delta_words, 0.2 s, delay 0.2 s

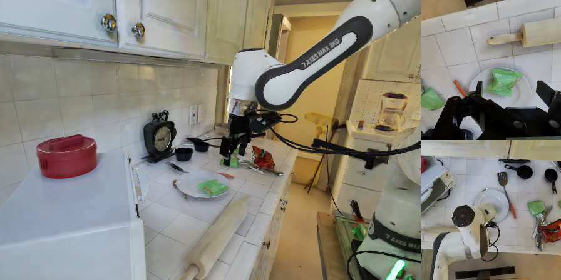R 97 284 691, -2 99 15, -61 11 -79, 87. Camera 448, 2 30 95, 100 -6 0

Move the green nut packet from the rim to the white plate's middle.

R left 45 down 56 away 38 tipnear 6 cw 9
